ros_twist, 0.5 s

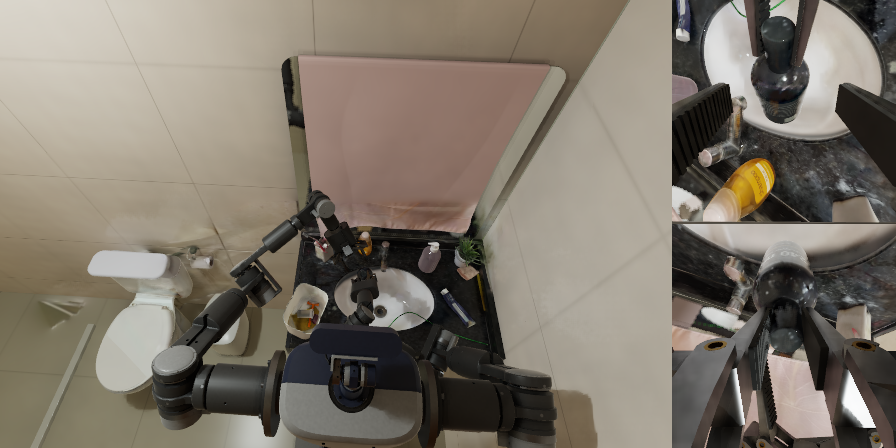R 471 -42 169, 72 -2 -69, -20 95 -23, 22. L 510 -18 173, -22 -45 -87, -42 85 -33, 73. Camera -152 24 1383, 57 3 -82, 6 -100 0

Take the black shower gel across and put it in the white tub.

right_twist: {linear: {x: 0.000, y: 0.000, z: 0.000}, angular: {x: 0.00, y: 0.00, z: 0.00}}
right_gripper: {position: 0.000}
left_twist: {linear: {x: -0.008, y: -0.030, z: -0.051}, angular: {x: 0.00, y: 0.00, z: 0.00}}
left_gripper: {position: 0.074}
